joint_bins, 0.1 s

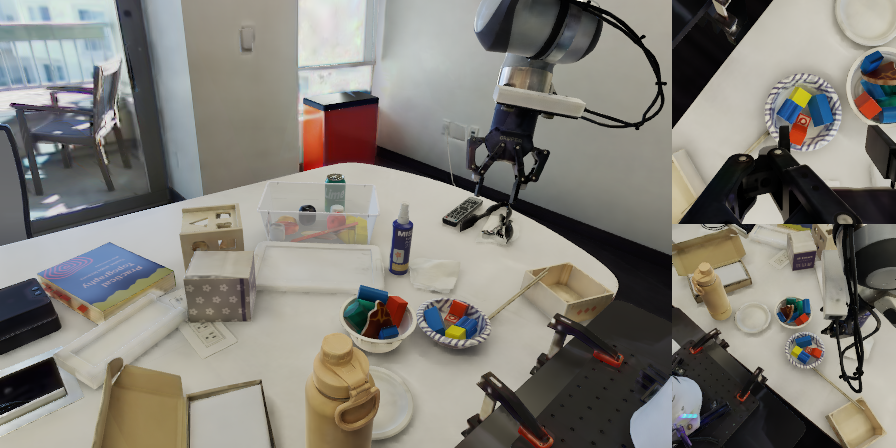R joints -13 6 -17 -132 16 120 8, 399 -180 313, -15 34 -93, 78 62 10, 59. Camera 40 528 644, 66 -59 -48, -66 -75 3

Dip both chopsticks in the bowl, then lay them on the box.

122 142 128 139 137 125 130 157
